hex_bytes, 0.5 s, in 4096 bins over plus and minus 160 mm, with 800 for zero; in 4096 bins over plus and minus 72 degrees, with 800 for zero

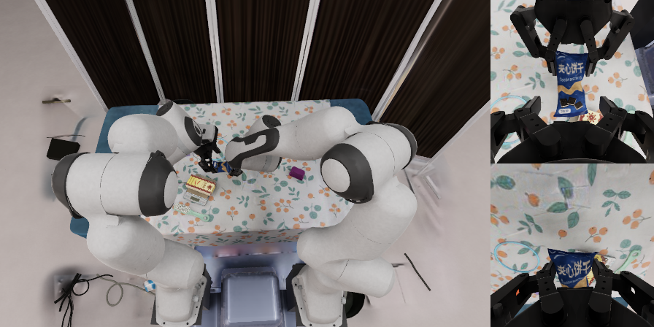R -52 999 604, -41 91 5, -10 1 -100, 52. L -116 969 611, 43 90 -3, -8 1 -100, 85. Camera 1137, 0 85 53, 100 0 0

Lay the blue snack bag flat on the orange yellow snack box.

7F37FA80C7F87F8800DCD8058028E2800800800001
